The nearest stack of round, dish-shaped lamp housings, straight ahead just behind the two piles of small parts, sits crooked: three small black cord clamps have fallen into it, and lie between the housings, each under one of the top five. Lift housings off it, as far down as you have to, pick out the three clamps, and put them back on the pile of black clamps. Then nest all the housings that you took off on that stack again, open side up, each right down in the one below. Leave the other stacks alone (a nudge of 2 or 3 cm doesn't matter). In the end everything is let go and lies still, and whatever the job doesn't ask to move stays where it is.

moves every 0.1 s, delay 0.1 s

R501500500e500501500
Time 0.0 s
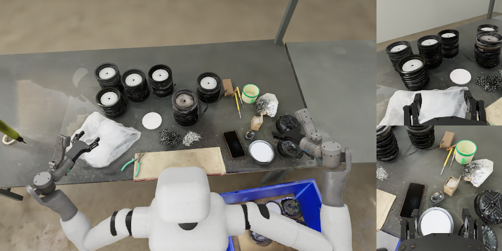C560 R599729377465560572590500543072e621725258 L388727371535527590593504463073e391769268

R502500502500501501500e500503500
R505501503501503503500e499505500
R507502505501504505500e498509499
R510504506502505506500e498512500
R512504508502505508500e497515501
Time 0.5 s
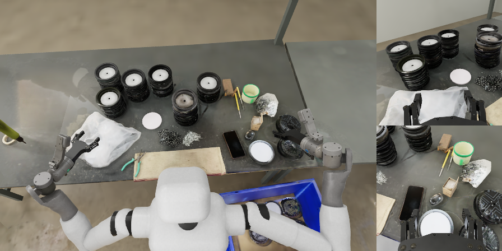C560 R601730378466557575592503539072e620727258 L388727371535527590593504463073e391769268

R512505510502506509500e497517502
R512507512502507510500e496519503
R511510513502507512500e495522505
R510512515502507513500e495525507
R507513518502507514500e494526510
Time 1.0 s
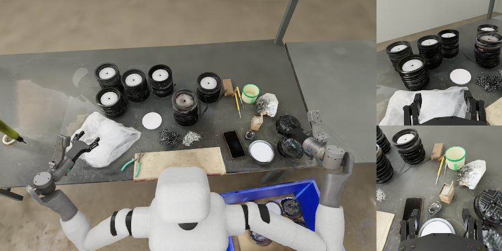C560 R607734385466547581594520528072e618738261 L388727371535527590593504463073e391769268

R503514521502506515500e493527514
R498516524501505515500e493527518
R491518527500504515500e492527522
R484518529499503515500e491526526
R476517532498501515500e490525530
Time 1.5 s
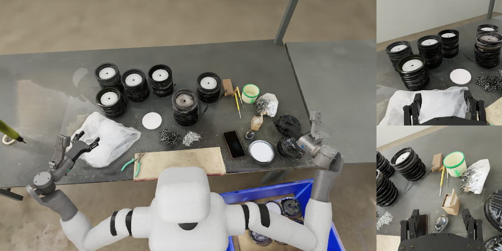C560 R605743397462537585588544520072e615750270 L388727371535527590593504463073e391769268

R468516534498499514500e489523535
R460514535497497513500e488520538
R451511536496496512500e488516541
R444507536496495510500e487511543
R438503534496493508500e486507546
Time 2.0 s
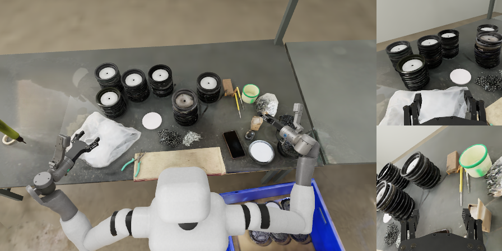C560 R585751415451533581575563519072e610759289 L388727371535527590593504463073e391769268

R434499531495491505500e486502548
R431496528495490502500e486497549
R429493524496490500500e485492548
R429491519496490497500e485488546
R433490515496490494500e485483545
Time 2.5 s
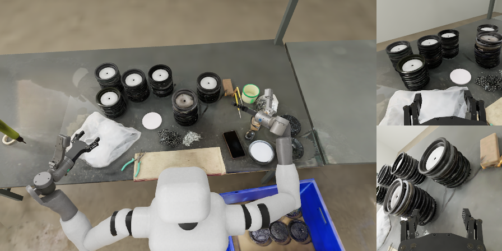C560 R555751428440538570569568523072e604758309 L388727371535527590593504463073e391769268

R437489512497491492500e485479542
R443489508498492490500e486476539
R449489505499492489500e487473535
R456490504499493488500e487471532
R464491503499495487500e487470529
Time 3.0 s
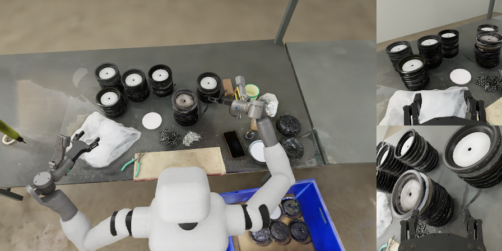C560 R527748433437552558576558530072e598748329 L388727371535527590593504463073e391769268

R471491503501496486500e488469525
R478491503501497486500e490470521
R484492503501498487500e491471517
R489492503502499488500e492473514
R494494503502499489500e493477510
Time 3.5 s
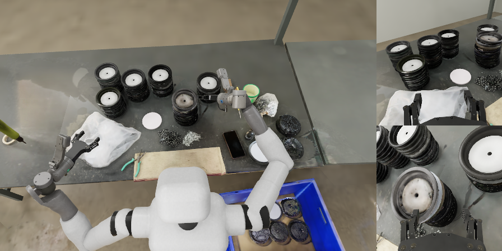C560 R515745435448566555586540533072e593734340 L388727371535527590593504463073e391769268

R496494503502500491500e494480508
R498495502501500492500e495483506
R499496502501500494500e496487505
R499497502501500497500e498493503
Re499497501
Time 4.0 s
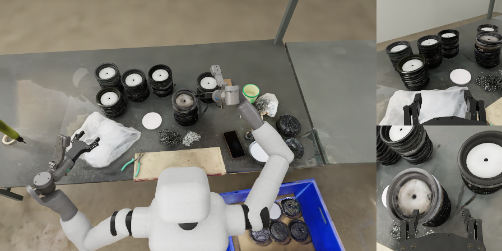C560 R514742436457571556590527534072e591725343 L388727371535527590593504463073e391769268

hold
hold
hold
hold
R494508504500500500460
R488516508500500500460
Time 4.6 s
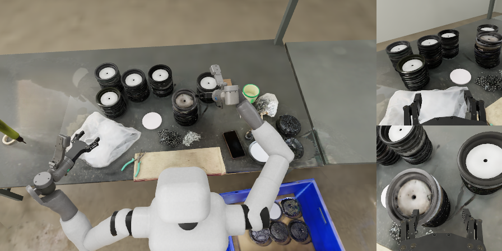C560 R513743437458571557590526534061e590725344 L388727371535527590593504463073e391769268

R483523509499500500469
R483525510499500500487e488499506
R485523511e490496506
R490520513
R493512509
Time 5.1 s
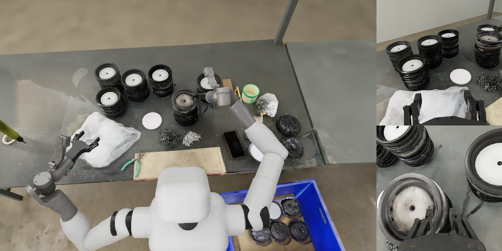C560 R506753443458571556590527534030e585726346 L388727371535527590593504463073e391769268

R497506504
R500503502500500499470
R499503501500500499470e501492501
R499502500500500500481e502492500
R502500501500500500492
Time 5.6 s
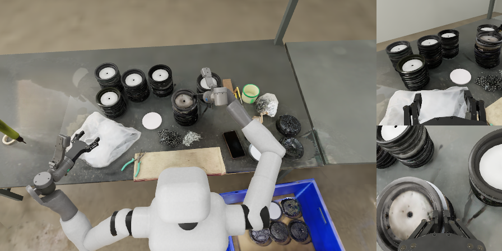C560 R504755444458571556590527534009e583725347 L388727371535527590593504463073e391769268

R503500501500500500492
R502500500500500499492
hold
hold
hold
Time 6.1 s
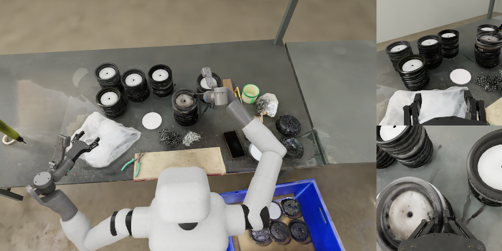C560 R505755444458572556590526534009e584724348 L388727371535527590593504463073e391769268

hold
R500492500
R500484499
R505470500
R510460499
R532460498501502501492e520477491
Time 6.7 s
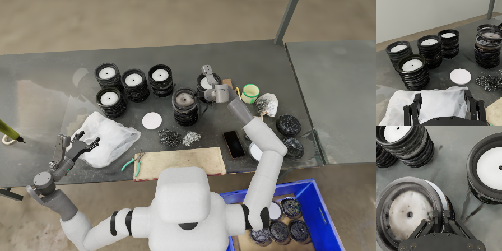C560 R507746443458572555590526535009e586720346 L388727371535527590593504463073e391769268

R551468496500503500492e532479484
R563488496500503499492
R561502494500503499492
R557522494499503499492
R551532494499503500492
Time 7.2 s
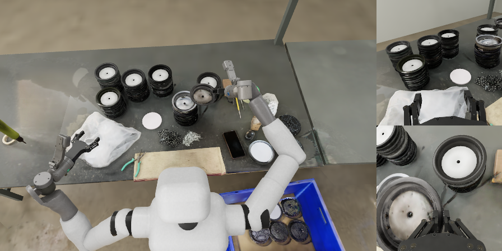C560 R532741440461573556592525531009e599716338 L388727371535527590593504463073e391769268

R541546494499503500492e526509475
R535553495499503500492e522507478
R526560495498502499492
R520563496498503499492
R510564496
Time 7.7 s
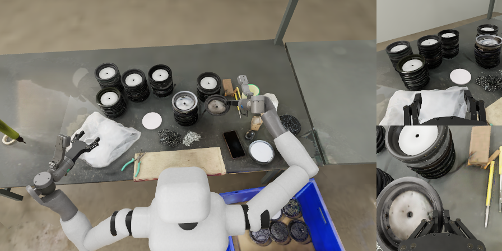C560 R551768437465574558593525525009e609722328 L388727371535527590593504463073e391769268

R506565496
R503551497498501500492
R501538498
R497524500
R498521500
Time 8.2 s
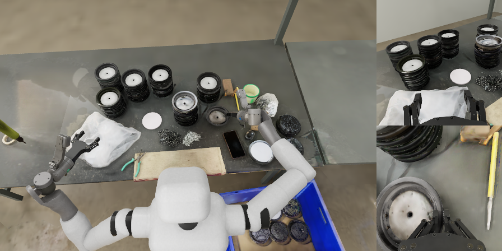C560 R553791436466575557594525524009e609729326 L388727371535527590593504463073e391769268

R499512500
R499504500
hold
hold
L510502510500500500460
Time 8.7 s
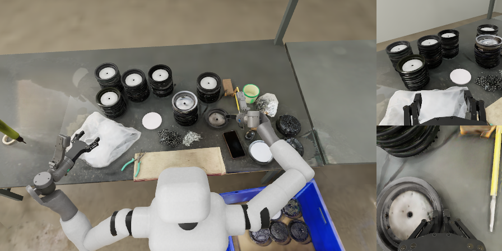C560 R553793436465575557594525524009e609730327 L388727371535527590593504463073e391770269

L521503520500500500460
L539506533500501500465
L550507543500501500484e505508528
L557507547501502500494e508508534
L558508547
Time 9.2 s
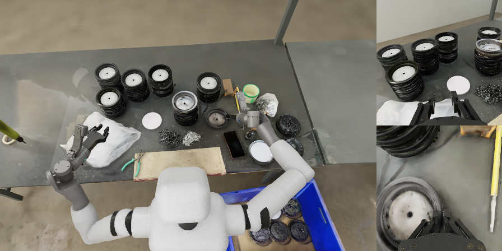C560 R553793436465575557594525524009e608730327 L406731388533527590593504464028e394773280

L560507547
L559506547
L557507543495506502500e486480537
L554508540491510504500e469461538
L542510539489510509500
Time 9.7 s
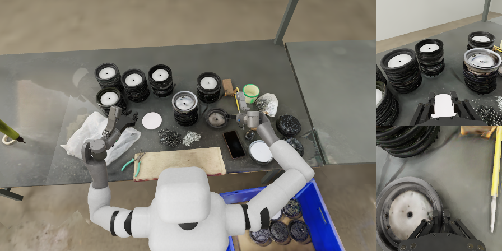C560 R553793436465575557594525524009e608730327 L435735409539533586590503457028e395768301

L542509538488512509500
L540506535487512509500e483439549
L537505534487511509500e493436549
L535504535487511510500
L538504534487513509500
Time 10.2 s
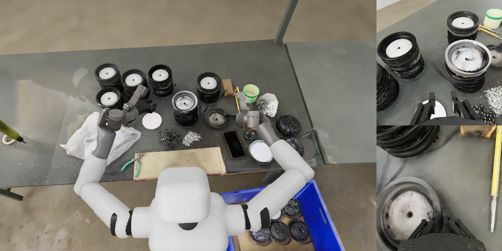C560 R553793436465575557594525524009e608730327 L456740426549558565578504438028e391741324

L540506534487512508500
L539508534487511508500
L540516531488511508500
L538522530490509508500
L528524522493506506500
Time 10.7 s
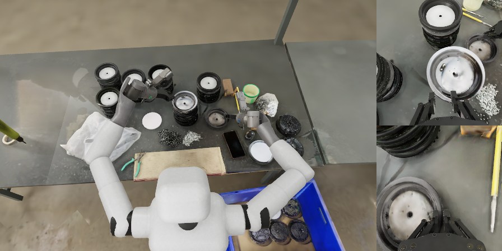C560 R553793436465575557594525524009e608730327 L478748440552576539562497422028e409718343

L519521514495503504500e539484514
L507512508497501502500
L501503503
L498499501
hold
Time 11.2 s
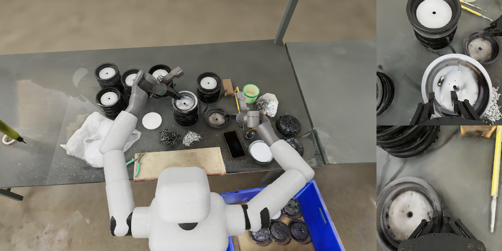C560 R553793436465575557594525524009e608730327 L483753444551579534560496420028e423713349

hold
L508507506
L517514513501500501500
L518520510
L511523506
L503518503
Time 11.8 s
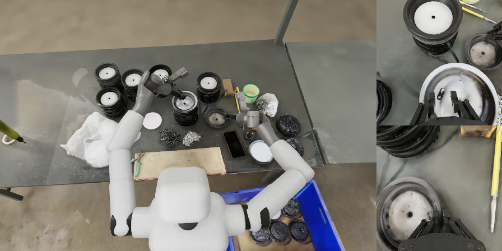C560 R553793436465575557594525524009e608730327 L489759448550579535560497420028e429714350

L501513500
L501509500500500500473
L501508500500500500473
L501507500499499500484
L501505500499500500493
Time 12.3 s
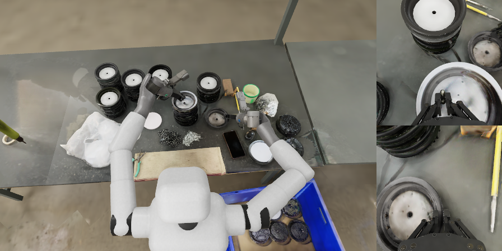C560 R553793436465575557594525524009e608730327 L489762448550579535560498420008e430716350

L500504499499500500493
L500504499499500500493
L500504499
L500504499
L500504499
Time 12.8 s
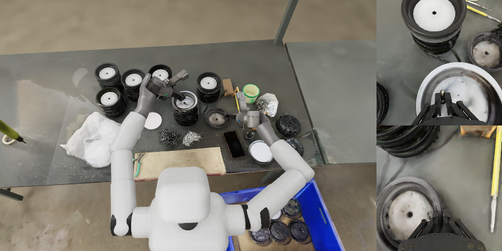C560 R553793436465575557594525524009e608730327 L490762448551579535560497420008e430716350

L500504499
R500500500500500500522 L500492499
R500500500500500500522 L500480499
R500486500500500500518 L496465491501497501493
R499471500 L491459483502495501493
R489450502501499500500 L482474465502494499493
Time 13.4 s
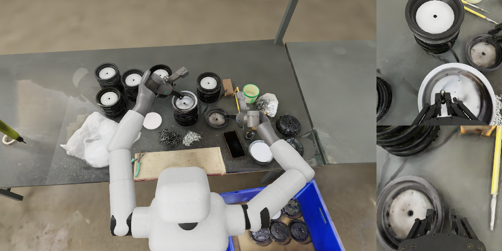C560 R553791436466576556594525523029e608729327 L488754445548580536563497422008e426714349

R481440502501498500500 L476494451502492499493
R466438503501496501500 L473519445501491499493
R458443503501495502500 L471534445502490502493e441527461
R449450502500495502500 L471551446501488502493e449536459
R448455502500496501500 L475556449501488501493e457536458
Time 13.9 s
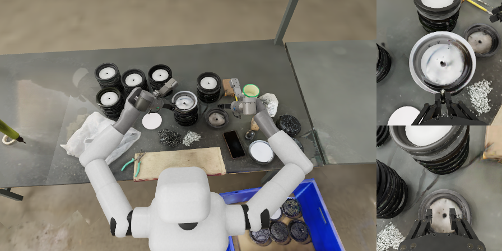C560 R539766436462576553592527527029e604723333 L476756426543578546574499433008e400722338

R442463502500496501500 L480563458500489501493e468531462
R441468502500497501500 L486565468500490500493
R452480501e473485518 L492564478500492500493
R464489501501498501500e480488512 L495564483499494500493
R485497502 L498546491499497500493
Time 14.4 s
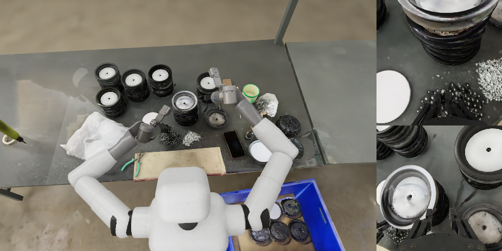C560 R511752438458576551590529532029e591716344 L467788411533576556586501449008e386736323

R494498500 L499531494
L500513499
L500507498
hold
hold
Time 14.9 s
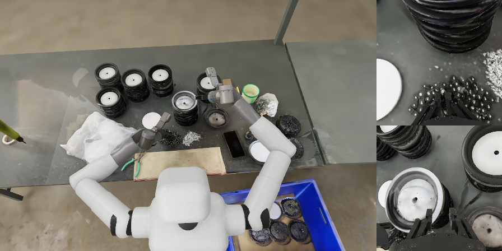C560 R510751438458575551590529532029e588716346 L467796409532577556586501450008e386739321

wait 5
R496509508499500499500 L500499500500500500514
R491518515 L500499500500500500513
R487523514 L499490499500500500510
R488524512498500499500 L498481498
R492516508 L495465499
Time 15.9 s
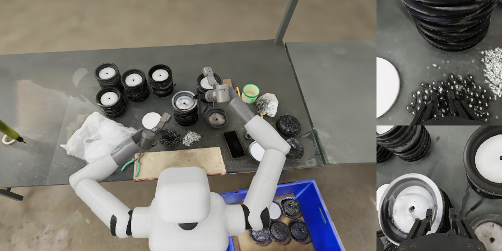C560 R506758444459576550591528532029e584717348 L467793408532577555586500449019e386738321

R495509503 L493455498
R499504501500500500471 L494460500
R499503501500500500471 L495470501
R499502501499500500482e499495501 L497485500
R499502500499500500492e499494501 L498492501
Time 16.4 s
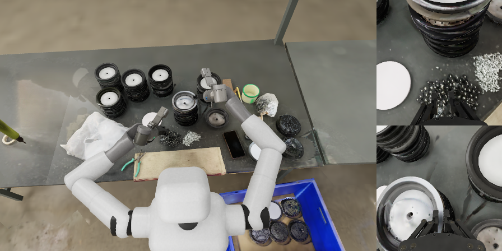C560 R505760445459576549591528532008e581718349 L465779407532577555586500449019e384734321

R500502500500500499492 L499497501
R500501500500500499492 L499498501
L499498501
L499498501
L499498501
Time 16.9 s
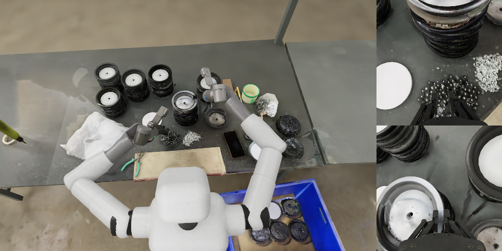C560 R505760445459577549591528531009e581716349 L465778407532577556586500450019e384733321

hold
hold
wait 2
R500492500
R500484500
R503467502
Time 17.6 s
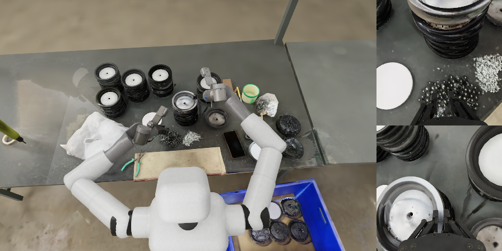C560 R505759444460578548591527531009e582715349 L465778407532577556586501450019e384733321

R507453504502501501492
R528455501503502502492
R548467497503502502492
R563490495503503501492
R561504492503502501492
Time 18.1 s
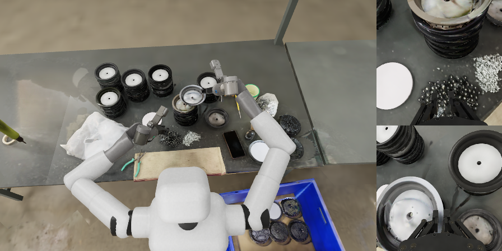C560 R522745443461576551591527530009e591711343 L465778407532577556586501450019e384733321

R559523490503503500492
R555532490503503501492
R545543491502502501492e531512472
R539549493502503501492e524511475
R528558494
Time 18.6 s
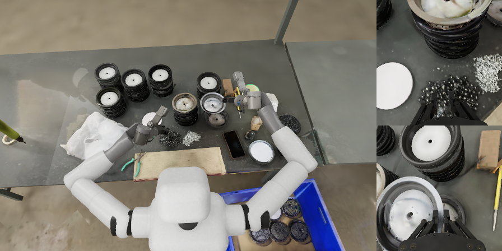C560 R545760438462574556592526528009e607717331 L465778407532577556586501450019e384733321

R520563495501502500492
R509551496
R504538497
R500524501
R499519501
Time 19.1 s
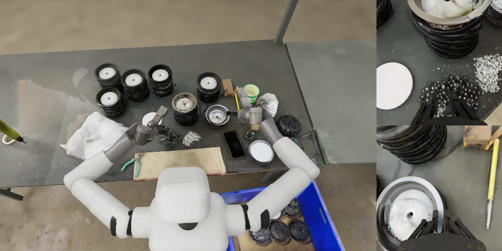C560 R552785436464574557593525526009e610723326 L465778407532577556586501450019e384733321

R499509502
R500501502
hold
hold
R500499501500500500522
R500498501500500500522
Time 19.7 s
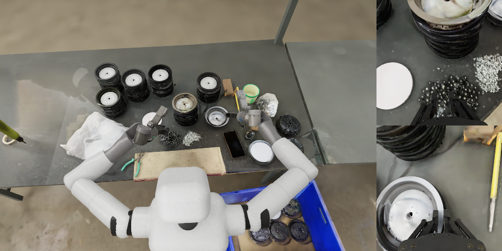C560 R552789436464573557593526526011e610724327 L465778407532577556586501450019e384733321

R500486501500500500518
R499473501501500500505
R488455502501499501500
R477446502499499501500
R462446504499497500500
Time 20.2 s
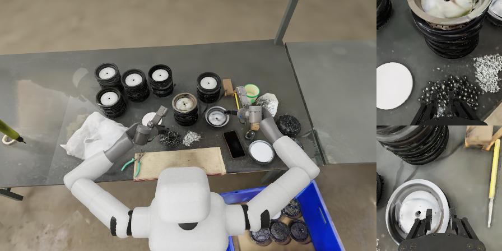C560 R550779436464575556593526526029e609722328 L465778407532577556586501450019e384733321

R452451503500496500500
R447460503499496500500
R445465503499496500500
R443470502499496500500
R443474502499497500500
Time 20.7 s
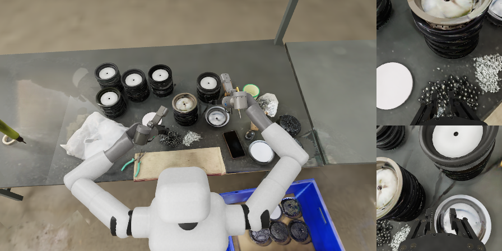C560 R526760437462577551592526530029e599716338 L465778407532577556586501450019e384733321

R455482502
R466488501500499500500
R485494501
R494496501
R500498502
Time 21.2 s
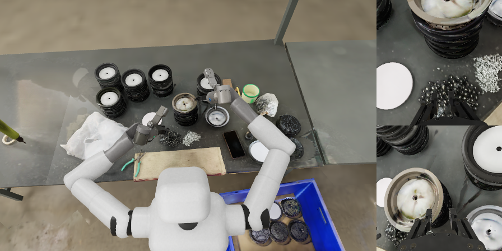C560 R509755438461578549591526532029e588713346 L465778407532577556586501450019e384733321

R500498501
R499498500
R500498500
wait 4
R495509506
R491518512499499500500
R488524512
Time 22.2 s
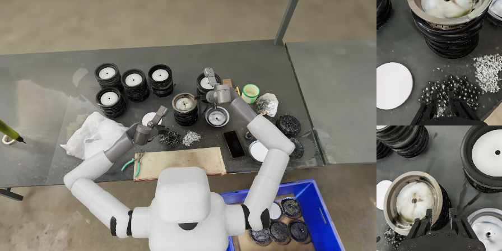C560 R508756440460577549591526532029e586713347 L465778407532577556586501450019e384733321

R490524511
R493516507
R496509503
R498504502499501501470
R499503501499500501470
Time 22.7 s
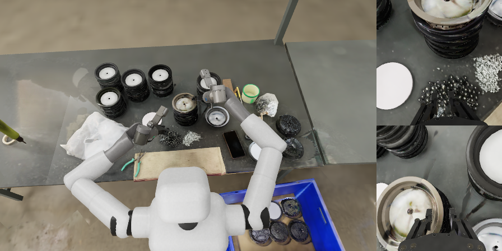C560 R505763444460578548591527532019e581716349 L465778407532577556586501450019e384733321

R499503500500500500481
R499502500500500500492
R499502499500500500492
R500502499499500500492
hold
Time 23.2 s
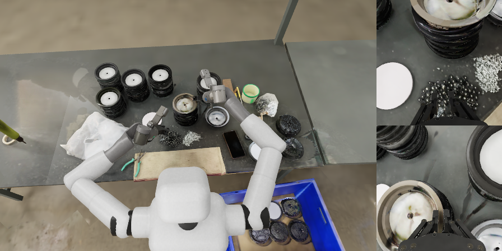C560 R505763444460578548591528532009e580716349 L465778407532577556586501450019e384733321

hold
hold
hold
R499492500
R499483501
R508471502501501500492
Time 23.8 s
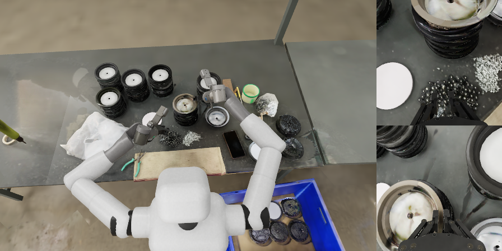C560 R505762444460579547591527531009e582715349 L465778407532577556586501450019e384733321

R517463502
R541469498503504501492
R559478494503506501492
R569493493502507501492
R566502491502507501492
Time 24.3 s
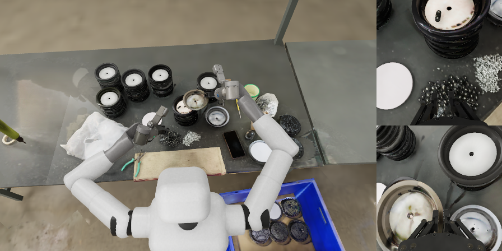C560 R523752442463578551593527526009e592712343 L465778407532577556586501450019e384733321

R561520490502507501492
R556531491503507501492
R542548492502506501492
R530559494501505501492
R513555494
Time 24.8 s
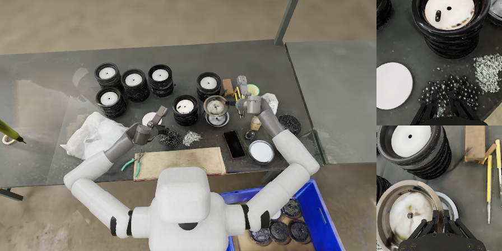C560 R550767437469575558595526517009e608718329 L465778407532577556586501450019e384733321

R506543496499502500492
R500528499
R499523499
R499511501
R500503501
